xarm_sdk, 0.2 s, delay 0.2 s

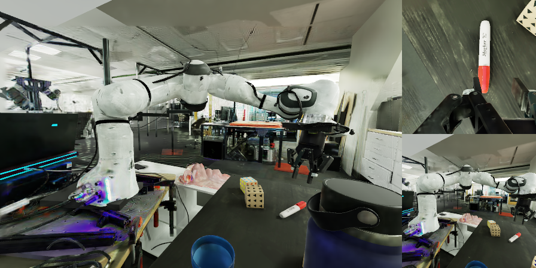R 644 15 106, -28 -21 -94, -59 81 -1, 44. Camera 344 -537 316, -8 99 -12, 100 8 1
arm.set_servo_cartesian([644.2, 15.0, 105.8, -179.6, -20.7, -144.0])
arm.set_gripper_position(422)

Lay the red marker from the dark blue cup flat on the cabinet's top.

arm.set_servo_cartesian([636.8, 15.0, 103.4, -180.1, -21.1, -142.8])
arm.set_gripper_position(421)
